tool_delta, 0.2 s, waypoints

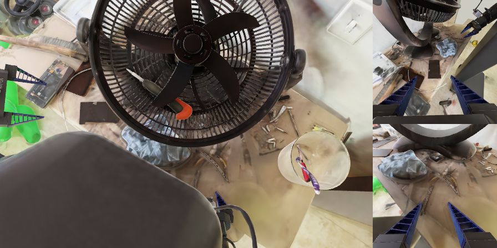R 50 841 -28, -7 63 77, 100 0 9, 71. L -378 713 220, 85 53 2, 2 0 -100, 89. Camera 868, 0 98 21, 100 0 0

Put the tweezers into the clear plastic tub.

R497506502495499504518 L500500500500500500501
